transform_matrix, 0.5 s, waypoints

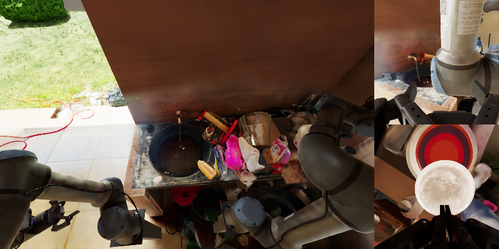R 326 -845 267, 15 -4 -99, -83 -54 -11, 2. L 100 492 208, 50 -87 0, -87 -50 1, 87. Camera -88 -27 972, 62 -3 -78, -7 -100 -2
right matrix: 0.532 -0.833 0.152 0.326 -0.839 -0.543 -0.038 -0.845 0.114 -0.107 -0.988 0.267; gripper: 0.002
left matrix: 0.006 -0.866 0.500 0.100 0.001 -0.500 -0.866 0.492 1.000 0.006 -0.002 0.208; gripper: 0.087

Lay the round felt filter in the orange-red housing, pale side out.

right matrix: 0.533 -0.833 0.151 0.354 -0.839 -0.543 -0.036 -0.890 0.112 -0.107 -0.988 0.261; gripper: 0.000
left matrix: 0.005 -0.868 0.496 0.099 0.002 -0.496 -0.868 0.492 1.000 0.005 0.000 0.208; gripper: 0.088
